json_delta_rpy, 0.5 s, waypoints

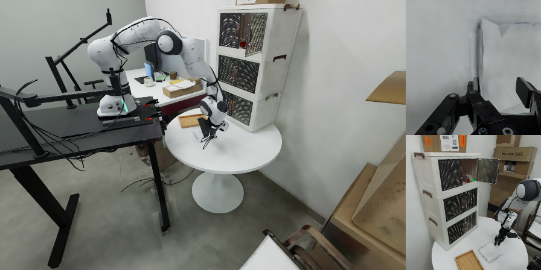R 521 -135 41, -2 47 -88, -1 88 47, 52. Camera 124 -1101 755, 28 78 -56, 94 -34 0

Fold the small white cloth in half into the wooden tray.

{"arm": {"position": {"x": -5.5, "y": 4.2, "z": -30.3}, "rotation": {"roll": 0.4, "pitch": -0.4, "yaw": -1.0}, "grip": 0.60}}
